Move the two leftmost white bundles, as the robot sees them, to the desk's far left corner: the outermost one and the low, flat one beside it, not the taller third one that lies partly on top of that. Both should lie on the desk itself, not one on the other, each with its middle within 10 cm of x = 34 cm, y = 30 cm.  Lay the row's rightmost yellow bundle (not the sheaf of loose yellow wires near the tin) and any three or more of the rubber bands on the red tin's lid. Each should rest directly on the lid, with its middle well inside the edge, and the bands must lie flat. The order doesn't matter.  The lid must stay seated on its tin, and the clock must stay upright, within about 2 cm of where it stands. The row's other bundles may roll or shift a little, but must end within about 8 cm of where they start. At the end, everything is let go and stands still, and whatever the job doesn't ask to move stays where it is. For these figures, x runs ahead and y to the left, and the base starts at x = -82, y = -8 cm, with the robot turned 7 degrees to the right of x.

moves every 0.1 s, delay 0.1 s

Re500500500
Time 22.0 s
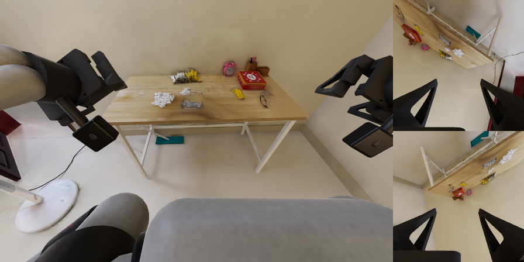C546 R575546318499565576413462531089e610570224 L447545320504565576416543467089e414571226

R502498502e501501502 L501503500
R503497504501500502500e501501504 L502503500
R505496507501500503500e502502505 L501503500
R507494509502501504500e502502508 L501503500
R509492511503501504500e503502509 L501502500
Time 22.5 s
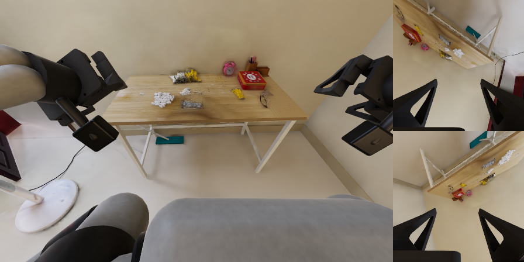C546 R575547320497566575414460531089e610570225 L447545320504565576416543467089e414571226

R509491513503500505500e503502511
R510490515502500506500e504502513
R511489516503500507500e504502515
R511489517503500507500e504503516
R511489519503500508500e504502517
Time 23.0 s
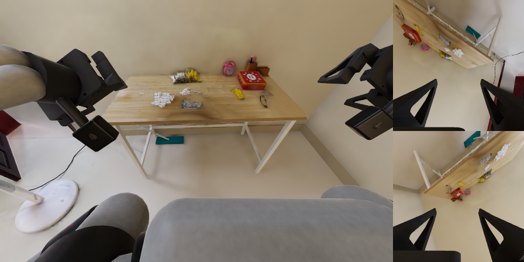C546 R579545327490564576418452530089e612571231 L447545320504565576416543467089e414571226

R509488521503499507500e504501519
R509489522503499508500e504501521
R507489524502499508500e504500522
R506489525502498508500e504499523
R503489526502497508500e504498525
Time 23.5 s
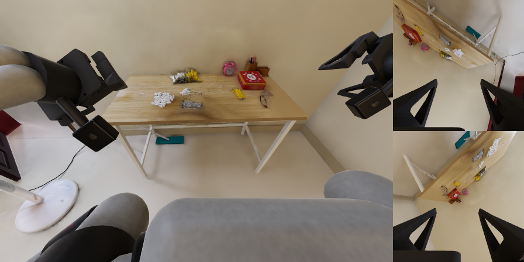C546 R583543337479562576424441528089e614572240 L447545320504565576416543467089e414571226

R501490527502497508500e503497525
R497491527501497507500e502495526
R494491527500496506500e502493527
R490492528500495506500e501492528
R487492528500495505500e500491527
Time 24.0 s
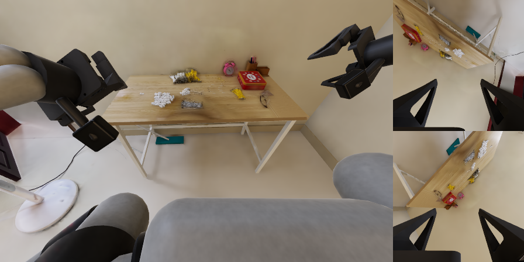C546 R581543351466561572431432525089e615570253 L447545320504565576416543467089e414571226

R483494527499495504500e500489527
R479494526499494503500e499487527
R475495524499493502500e498485527
R472497522498493501500e497484526
R469498520498493500500e496482525
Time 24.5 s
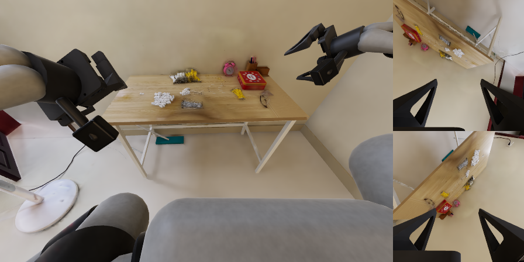C546 R572544363456562565433429522089e615565265 L447545320504565576416543467089e414571226

R466500517498493498500e495481524
R465502514498493497500e494479523
R464504511497492496500e494478521
R465506509497492495500e493477520
R465508506498493493500e492476518
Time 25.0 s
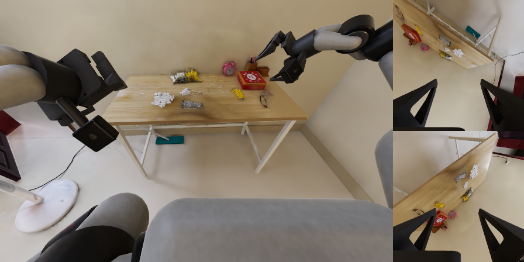C546 R552551370450570550426435518089e613555277 L447545320504565576416543467089e414571226

R466510502498493492500e492476516
R469513499498493491500e491476514
R473514497498493490500e491475512
R476516495498493490500e491475511
R479517494499494489500e491476509
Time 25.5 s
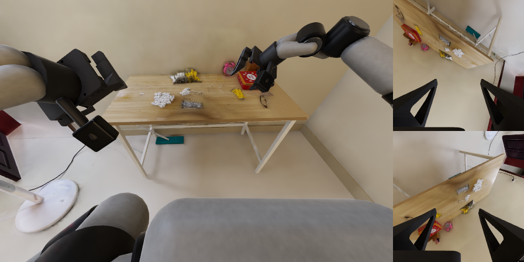C546 R536562369455581537415448511089e609544284 L447545320504565576416543467089e414571226

R484519493499494488500e491476507
R487520491499494488500e491477506
R493519492499496488500e491478504
R496519491500496488500e492479502
R500518492500496488500e492480501
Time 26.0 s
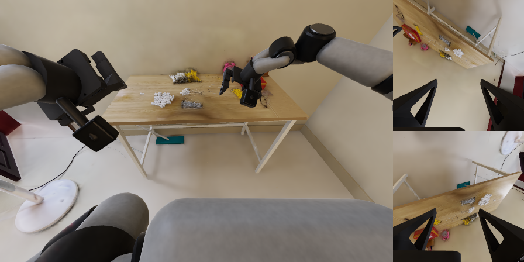C546 R529575362470591528405468504089e604534287 L447545320504565576416543467089e414571226

R504517493500496489500e492481500
R506516494501497489500e493482500
R508514494501497490500e493483499
R509512494501497491500e494485499
R511510497501498491500e494487499
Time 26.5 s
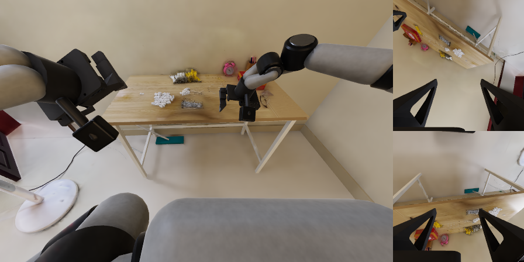C546 R532586357486596524401486499089e601526287 L447545320504565576416543467089e414571226

R510509497501499492500e495489499
R508507498501499493500e495490499
R508505499501499495500e496492499
R506502502501499496500e497494499
R504500503e498496500
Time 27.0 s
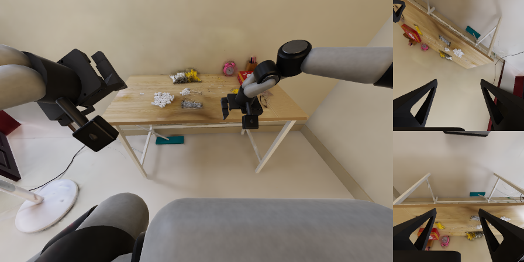C546 R536591354497597523400498496089e599521286 L447545320504565576416543467089e414571226

R502499503e499498500
R501499502
R502499502
R501499502
R501499502
hold
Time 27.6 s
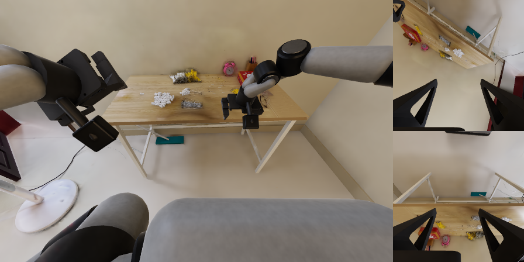C546 R536591354498597523400499496089e599521286 L447545320504565576416543467089e414571226

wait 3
L500501501e500500500
L499500502e499501502
L498499505500500498500e499501504
L496498507501500497500e498501506
L495497509501500497500e497501508
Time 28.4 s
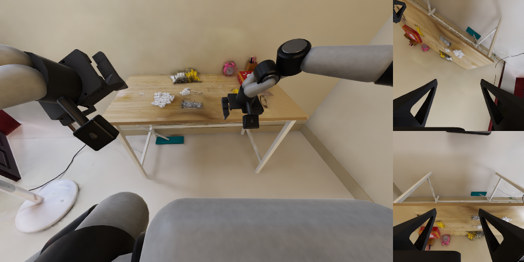C546 R536591354499597524400500496089e599521286 L448546321505566575416544468089e413571227

L493496512501500497500e496501510
L492494515502500495500e496501512
L492493517502500495500e496501514
L493493518502500494500e495501516
L492492520502500493500e495500517
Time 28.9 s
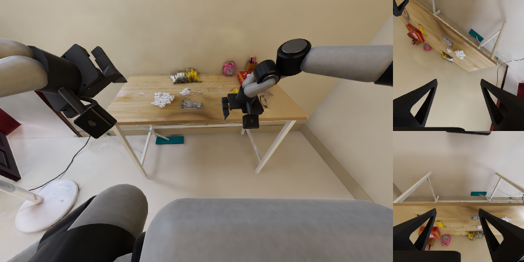C546 R536591355499597524400499496089e599521286 L445546327511566574419549468089e412571233

L493492521502501493500e495500518
L493492523501501493500e495499520
L495492524501501493500e495498521
L496492526501501493500e495497522
L499493527501501494500e495496523
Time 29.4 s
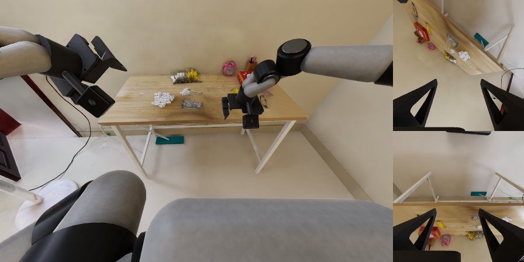C546 R536591355499597524400499496089e599521286 L443544338521566573424558470089e409571243

L500494528500501494500e496495524
L503494528500502494500e496493524
L505494528499503494500e497492524
L508496528499503495500e497490525
L511496527498503496500e498489524
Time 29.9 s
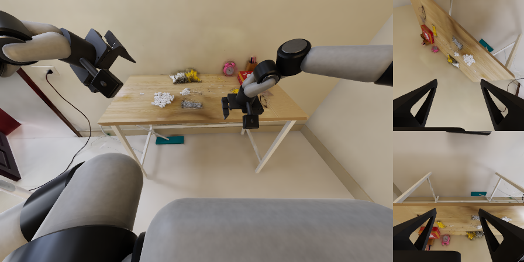C546 R536591355499597524400499496089e599521286 L446545351532567568429564471089e407567254

L514497526498503497500e499487524
L515498525498503498500e499485523
L518500524497504499500e500484523
L520502522497504500500e501483522
L522502520497504501500e502482520
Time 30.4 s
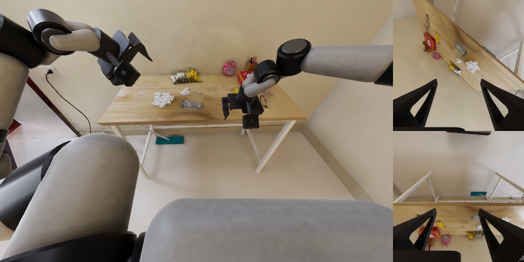C546 R536591355499597524400499496089e599521286 L455549363539571558428563470089e407560266

L522504517497504502500e502480519
L522507515496503503500e503480517
L523508512497503504500e504479516
L522510509497504505500e504478514
L520511506496504506500e505477513
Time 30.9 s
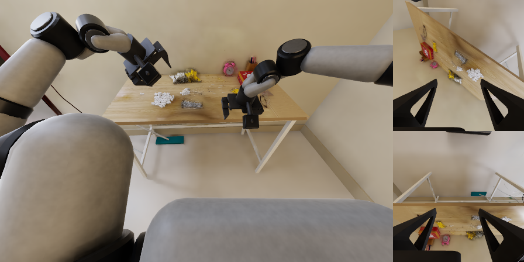C546 R536591355499597524400499496089e599521286 L467556369539579547422556470089e408550275

L518513504496503507500e506477511
L517514502497503508500e506478509
L514515500498503508500e506478507
L511516499498503508500e506478505
L507516496498502509500e506479504
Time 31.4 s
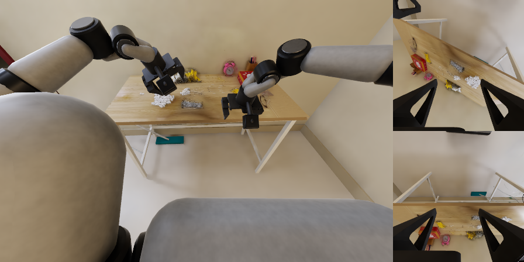C546 R536591355499597524400499496089e599521286 L476567368530588536413541471089e411540279

L504516495498502510500e506480503
L502517494498502510500e506480502
L499517494498502509500e506481501
L497515494499502509500e506482499
L494515494500501509500e505484499
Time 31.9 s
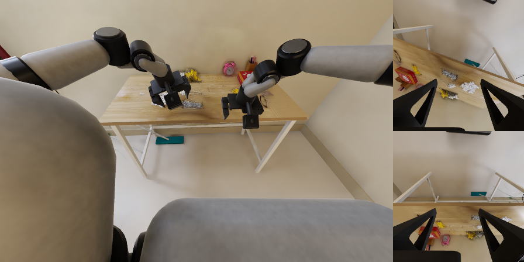C546 R536591355499597524400499496089e599521286 L477579362515595528407523473089e414530280

L493514494500501509500e505486498
L491513494500501508500e505487498
L490511495500501508500e504488497
L491509495500501507500e504489498
L491507496500500506500e504491498
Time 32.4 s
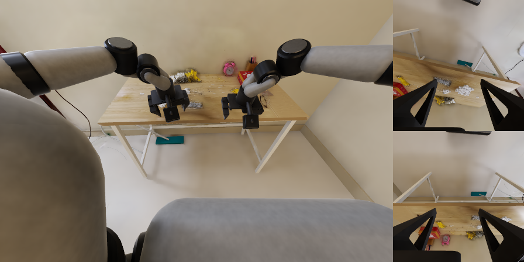C546 R536591355499597524400499496089e599521286 L473587357501597524403507475089e416524279

L492506498501500505500e503492498
L493504499501500504500e502494498
L495503500e502496499
L497501502501500501500e501498500
L498500503e501499501
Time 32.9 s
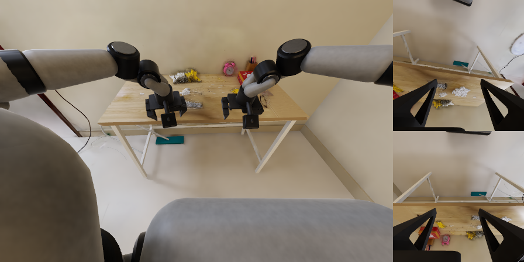C546 R536591355499597524400499496089e599521286 L470590354495597522403501475089e417521277

L499499503
L500500502
L501501502
L501501502
L500500502
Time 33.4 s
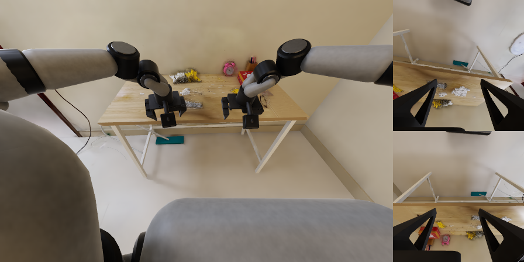C546 R536591355499597524400499496089e599521286 L469590355494597523403500475089e417520277

L500500502
hold
hold
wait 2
R500493500e501493499 L500493500e500493500
R500486500e501486499 L500486500e500486500
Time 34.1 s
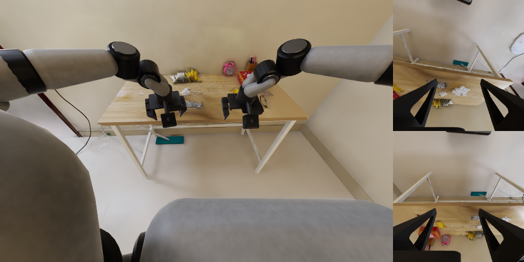C546 R536591355499597524400499496089e599521286 L469590355494597523403500475089e417520278

R500481500e501481500 L501480500e499482500
R499481500e503480502 L503480499e497480502
R499482499e504479504 L503482498e495479504
R498487499e505483504 L503487497e495483504
R499485499e505482504 L502485498e495482504
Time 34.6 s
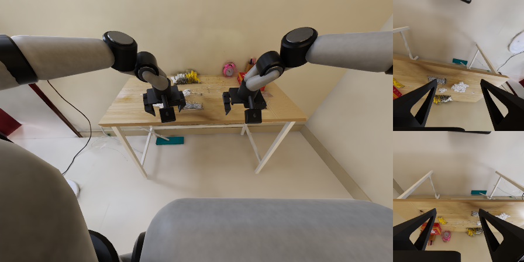C546 R538582354499597525400500494089e600513284 L470582353493597524404500472089e421513273

R499485498e505482504 L501482499e495480503
R499481498e504478503 L500480498e496476503
R499480499e504477503 L502478498e496476503
R499484499e505482503 L503485497e495482504
R499486499e504484503 L501487498e495484503
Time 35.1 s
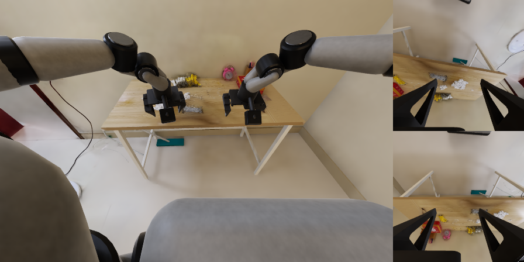C545 R539580356499597524400500495089e600510287 L470579356493597524404500473089e421510276

R499493498e504490503 L500492498e496489503
R499496499e504493503 L501495498e496493503
R498498498e505495504 L503499497e495495504
R498499498e505495504 L503500496e495496504
R498499498e505496504 L502500497e495496504
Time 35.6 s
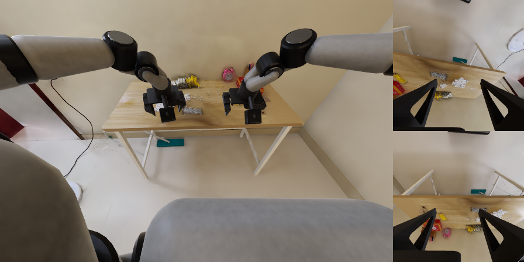C546 R542582352499597525400500496089e603513282 L474581352493597525404500474089e424512272

R499499498e505496504 L502499497e495496504
Re505496504 L502499497e495495504
Re505496504 L501499498e495495503
Re505495504 Le495495504
B505500499
B510500500
B515501500
B518501501
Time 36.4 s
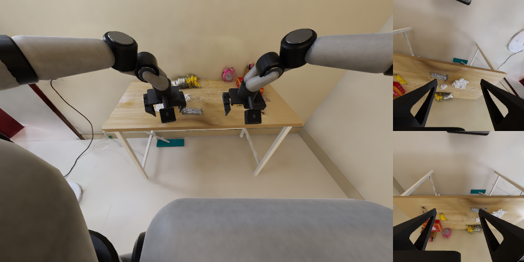C546 R542582352499597524400500496089e603513282 L474581352494597524403500474089e424512273

B519501501
B519501501
B519501501
L500498500 B519501500
L500498500 B519501501
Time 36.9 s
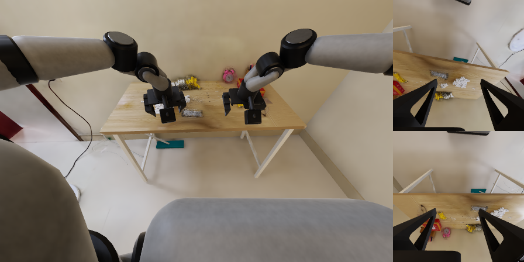C546 R540586351499597524400500496089e601516281 L472585351494597523403500474089e422516272

B519501501
L500498501 B519501501
L500498501 B519500501
L500498500 B519500501
B519501501
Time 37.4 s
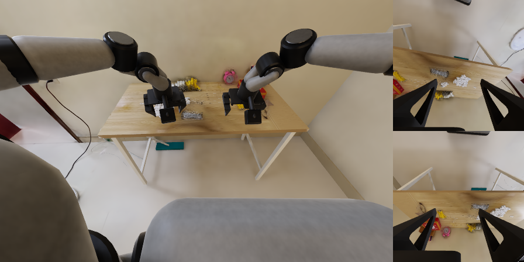C545 R540583353499597524400500497089e600514282 L472583354494597523403500476089e421513276

L500498500 B519501501
B519501501
B519501501
B519501501
B519501501
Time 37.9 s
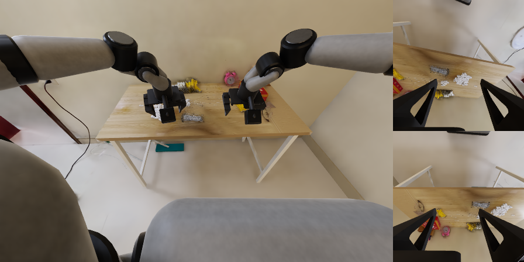C546 R539582352499597524400500496089e600512282 L471581352494597523403500474089e421512273

B519501501
B519501501
B519501501
B519501501
B519501501
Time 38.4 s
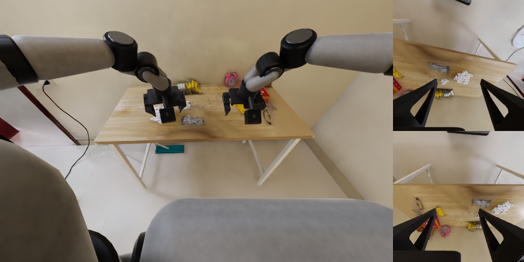C546 R539581353499597524400500496089e600512283 L471581353494597524403500475089e421511275

B519501501
B519501501
B519501501
B519501501
B519501501
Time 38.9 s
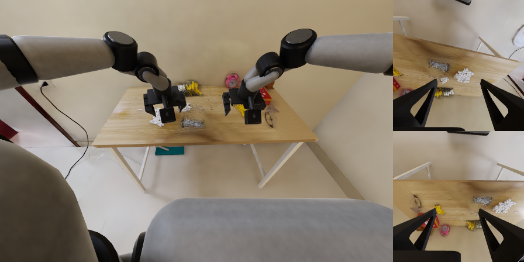C546 R541582351499597524400500496089e602512282 L473581352494597524403500475089e423512273

B519501501
B519501502
B519501501
B519501501
B519501501
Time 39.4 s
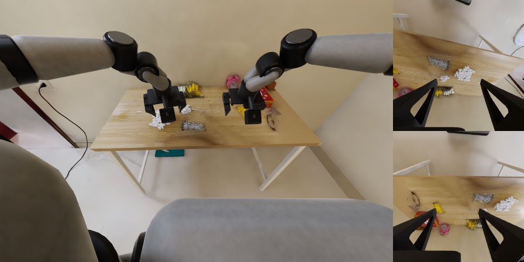C545 R537576351499597524400500497089e597507281 L469575352494597524403500475089e418506274

B519501501
B519501501
B519501501
B519500501
B519500501
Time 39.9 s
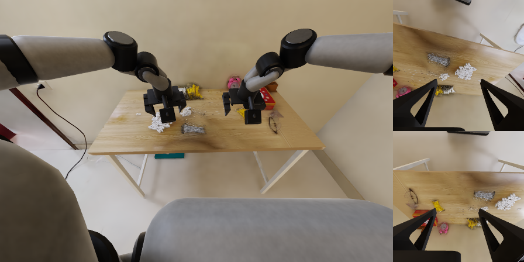C546 R535579351499597524400500496089e596509281 L467578351494597523403500474089e417509272

B519501501
B519501502
B519501502
B519501501
B519501501
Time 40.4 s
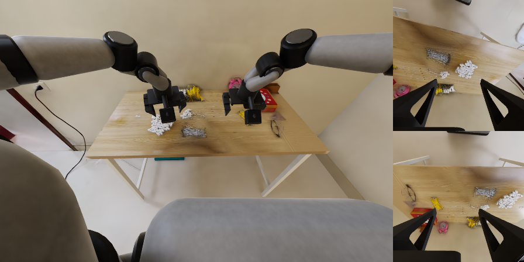C546 R539584351499597524400500495089e601514282 L471583351494597523403500474089e422514272

B519501501
B519501501
B519501501
B519501501
B519501501
